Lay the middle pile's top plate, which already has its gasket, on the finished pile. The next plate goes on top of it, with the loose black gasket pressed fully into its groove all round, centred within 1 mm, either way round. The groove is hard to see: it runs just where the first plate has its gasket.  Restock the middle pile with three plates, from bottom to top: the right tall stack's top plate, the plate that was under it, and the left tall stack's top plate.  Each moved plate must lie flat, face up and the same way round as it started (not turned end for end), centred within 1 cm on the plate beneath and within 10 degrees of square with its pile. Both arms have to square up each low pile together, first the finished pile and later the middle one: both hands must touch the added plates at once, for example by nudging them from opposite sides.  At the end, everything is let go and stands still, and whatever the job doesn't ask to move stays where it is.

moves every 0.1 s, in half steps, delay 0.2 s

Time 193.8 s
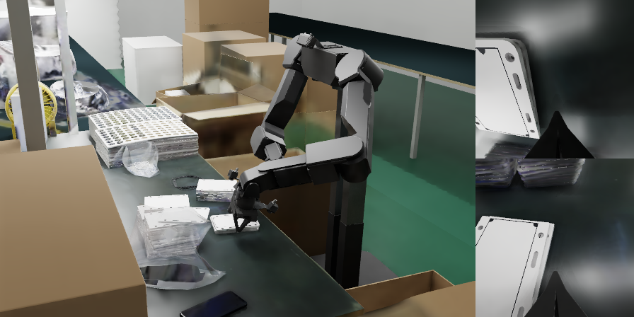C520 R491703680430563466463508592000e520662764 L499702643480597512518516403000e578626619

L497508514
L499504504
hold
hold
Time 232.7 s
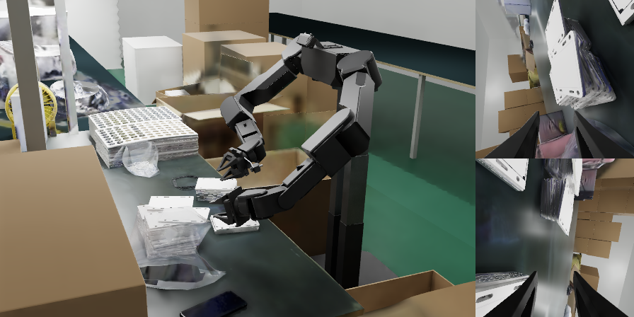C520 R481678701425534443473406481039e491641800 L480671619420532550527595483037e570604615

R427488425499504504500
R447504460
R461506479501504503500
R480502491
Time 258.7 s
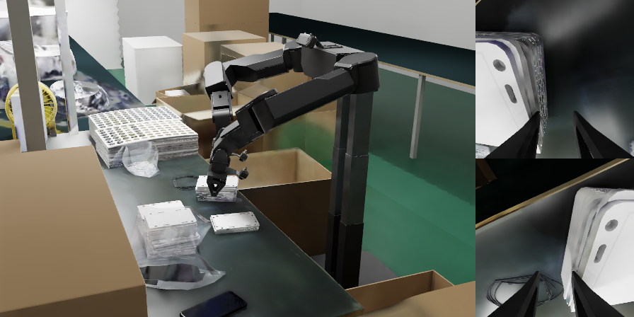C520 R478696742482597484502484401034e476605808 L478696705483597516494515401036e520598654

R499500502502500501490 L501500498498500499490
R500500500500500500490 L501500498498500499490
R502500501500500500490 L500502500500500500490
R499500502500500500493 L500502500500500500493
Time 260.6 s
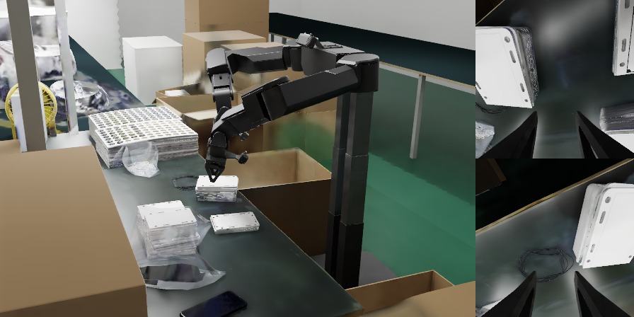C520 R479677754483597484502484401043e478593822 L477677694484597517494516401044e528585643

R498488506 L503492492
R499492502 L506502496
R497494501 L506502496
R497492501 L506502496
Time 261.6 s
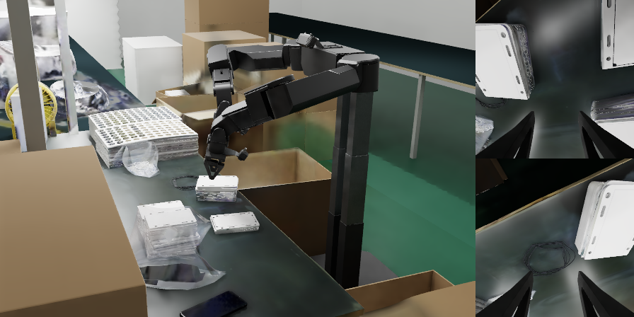C520 R479674756483597484502484401049e479590826 L477673691484597517493516401048e530583640

hold
hold
hold
hold
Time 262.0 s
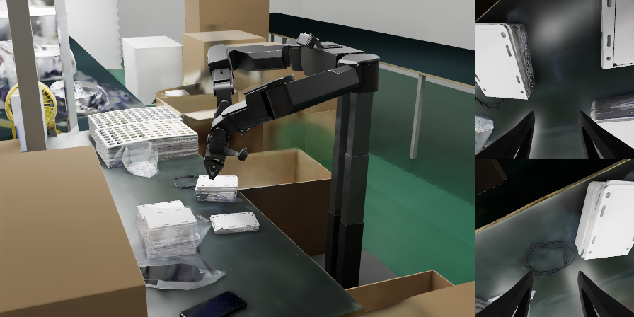C520 R479674756483597484502484401049e479590826 L477673691484597517493516401048e530583640

hold
hold
hold
hold
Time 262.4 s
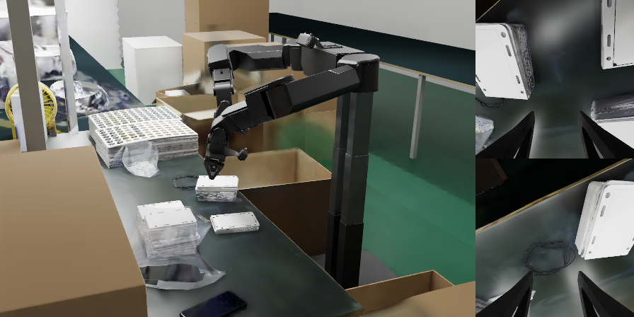C520 R479674756483597484502484401049e479590826 L477673691484597517493516401048e530583640

hold
hold
hold
hold
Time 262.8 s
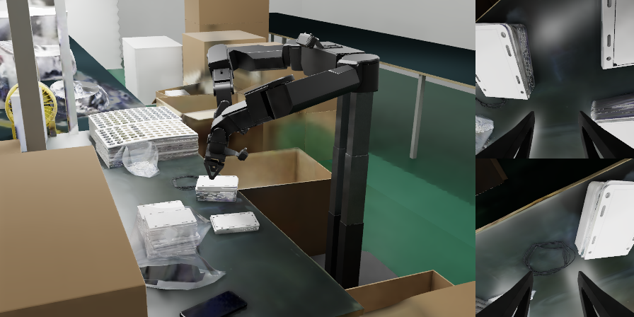C520 R479674756483597484501484401049e479590826 L477673691484597517493516401048e530583640

done
